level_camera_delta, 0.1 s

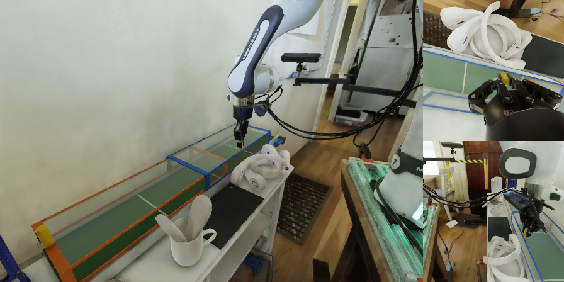R 124 372 786, 0 100 -1, -40 -1 -92, 23. Camera 514, 0 42 91, 100 0 0

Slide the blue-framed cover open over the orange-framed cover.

R438500423501500499477
